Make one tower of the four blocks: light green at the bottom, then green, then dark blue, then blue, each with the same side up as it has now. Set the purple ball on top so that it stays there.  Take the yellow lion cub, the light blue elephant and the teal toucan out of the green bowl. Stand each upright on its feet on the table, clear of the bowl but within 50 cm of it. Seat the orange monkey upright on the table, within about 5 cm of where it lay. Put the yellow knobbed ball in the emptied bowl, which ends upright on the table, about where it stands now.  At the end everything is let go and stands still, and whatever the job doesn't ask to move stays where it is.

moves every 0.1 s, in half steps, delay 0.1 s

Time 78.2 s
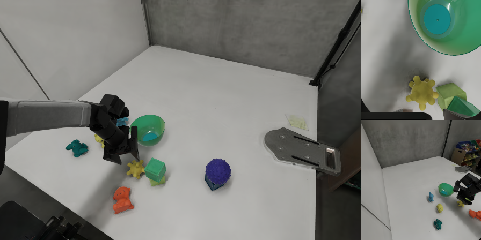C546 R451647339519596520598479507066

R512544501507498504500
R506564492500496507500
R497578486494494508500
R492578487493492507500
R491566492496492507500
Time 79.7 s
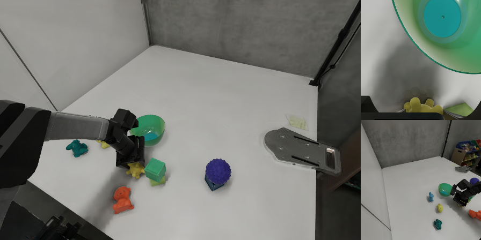C546 R454664342516596524598482506051

R499498494498498499487
R499498494500498500487
R497498493500500500487
R499498494498500499487
R499498494497500501493
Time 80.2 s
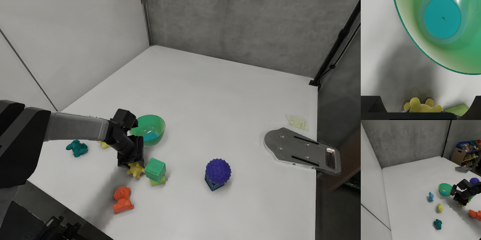C546 R454664342517596524598481507044

R499498494497500501493
R493474488500500500493
R491450482
R490428490506494499490
R497408515515488496490
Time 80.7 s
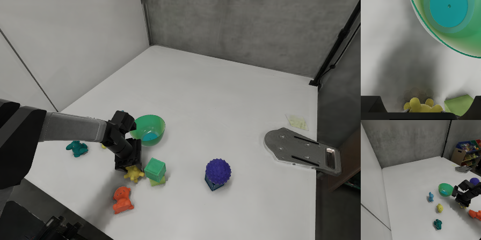C546 R453662336515597520598483508043

R506388552523480494490
R508380573528474495490
R510386592528470497490
R513386610531468497490
R512402617530466499490
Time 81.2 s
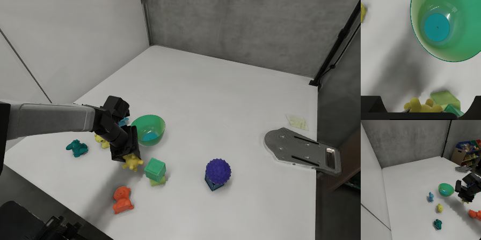C546 R454646342516594529596478519043

R512420614527464499490
R508450609523462501490
R505484603517460504490
R504506594512460503490
R507508594514460505490
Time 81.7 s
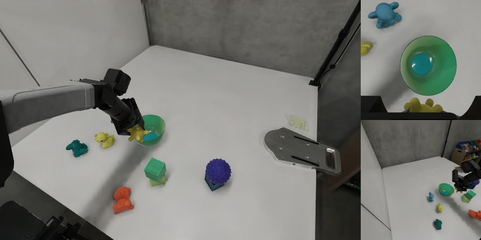C546 R458632361510589545590472535043

R510502599519460503490
R511498604523460501490
R510512599523462501490
R505528585521464502490
R499532562515470503490
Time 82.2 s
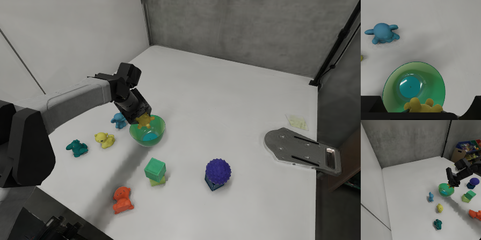C546 R462633378500584554580467551043

R496540541509478504490
R495536533509484504490
R496532531509488504490
R497528529509490504490
R499524526508492503490
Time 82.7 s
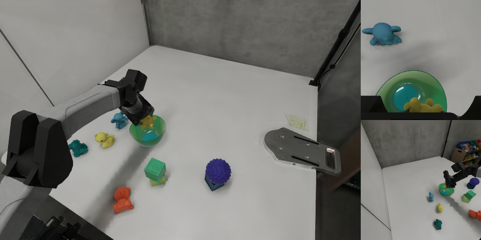C546 R462641383493582556574466559043

R499522523508496503490
R500520522508496503490
R498520518508498503490
R497526515505498503490
R494532508502498504490
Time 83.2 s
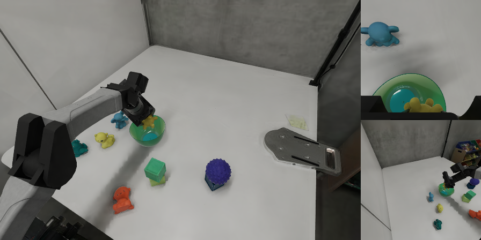C546 R462642386493581559572464559043

R493532503500498507490
R493532503500498507490
R493532503498498506490
R492532502498498506490
R492530504501498506490
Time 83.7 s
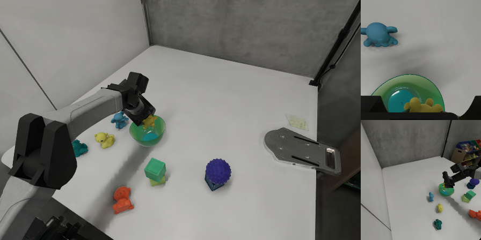C546 R462643386493581559572464559043

R494516506
R497504505
R496504499
R498504499
R499504497
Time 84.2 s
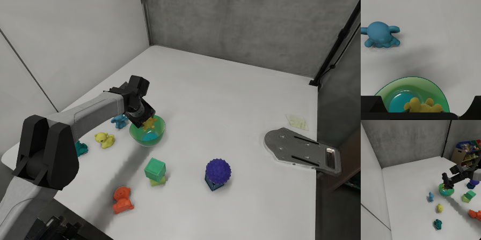C546 R461646387490580560572464559043

hold
hold
hold
R502494501
R502494501
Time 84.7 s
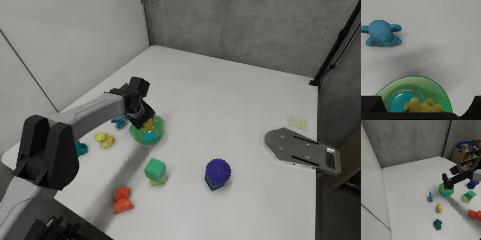C546 R461647386490580559572465560043

R502494501
R501506503
R499516504498498499490
R499528502
R499534504498496499490
R498530506
R500514510
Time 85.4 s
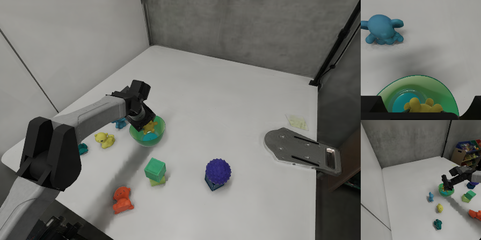C546 R461652386489581557573467560043

R501506513504494498490
R502506511504494498490
R502512511504494498490
R502508511504496498490
R502508511504496498490
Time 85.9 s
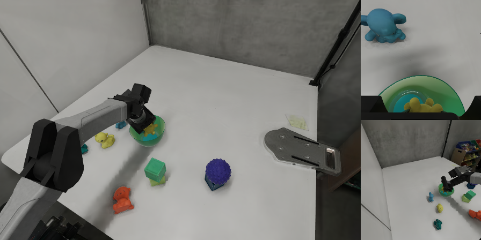C546 R461655386488581557572468561043

R502508511502496497490
R502504511503496495487
R503500509505496496493
R502496508502496497493
R499500502499496497493
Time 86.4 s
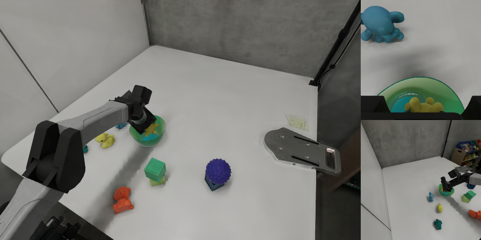C546 R461656387489580559572466560039

hold
R501496506
R501496506
R501496506
R499496504
